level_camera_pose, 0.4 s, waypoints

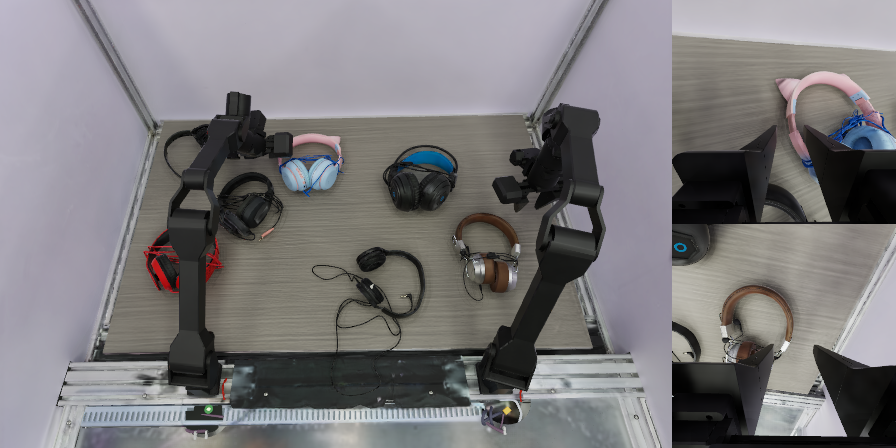R 423 821 524, 0 99 -12, 99 2 16, 45. L -193 894 758, 32 82 47, 95 -26 -19, 31. Camera 960, -2 86 51, 100 2 0
R606705381500599488599502516045 L452723440532582547595474481031

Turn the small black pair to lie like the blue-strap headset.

L449716435532582547595474481031
